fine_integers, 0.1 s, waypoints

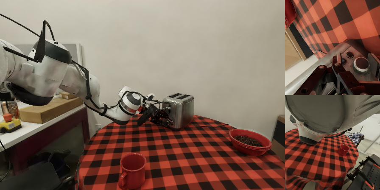R 779 135 51, 57 -58 -59, -6 68 -73, 48. Camera 110 -308 424, 69 68 -25, 71 -71 0
77893,13498,5066,-3974,23788,-10046,4835

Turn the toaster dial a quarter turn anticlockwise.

77774,14190,4548,-4249,23838,-9816,4788
